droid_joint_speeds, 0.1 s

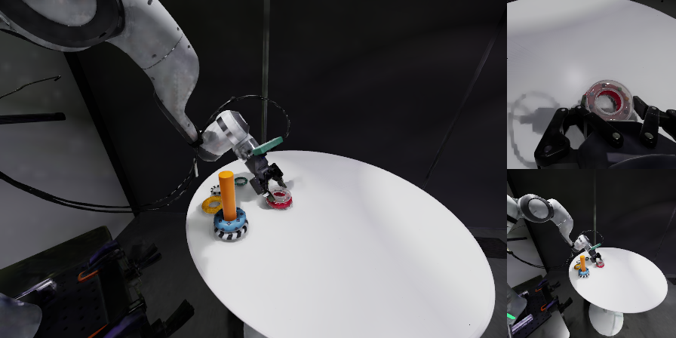R joints 2 44 2 -97 -63 126 -50, 678 -101 38, 13 -70 -70, -98 -18 0, 82. Camera 255 -416 428, 60 64 -48, 72 -69 -2

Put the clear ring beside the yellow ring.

[-0.02, -0.27, 0.05, -0.12, 0.09, -0.09, -0.14, 0.18]
